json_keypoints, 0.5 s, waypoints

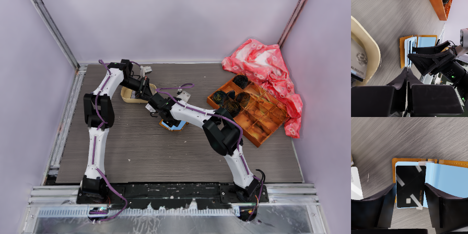R 364 0 36, 55 -17 -81, -52 -83 -18, 57. L 440 93 83, -11 -86 -50, -29 -46 84, 1. Camera -158 -29 966, 49 1 -87, -1 -100 -2
{"right": {"points": [297.4, 21.3, 133.4, 384.1, 32.5, 42.6, 343.7, -31.9, 28.9]}, "left": {"points": [453.4, 196.1, 143.5, 436.8, 88.6, 91.8, 442.7, 98.0, 74.6]}}

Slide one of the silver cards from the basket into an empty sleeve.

{"right": {"points": [281.4, -2.5, 131.6, 381.2, 30.0, 62.3, 346.5, -26.6, 26.7]}, "left": {"points": [453.4, 196.1, 143.5, 436.8, 88.7, 91.6, 442.6, 97.8, 74.8]}}
